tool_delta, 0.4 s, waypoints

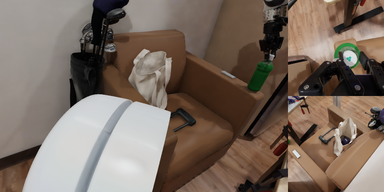R 668 282 782, 21 91 -35, -93 8 -35, 39. Camera 482, 6 60 80, 100 -9 0

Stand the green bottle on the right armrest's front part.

R499501498502496495531
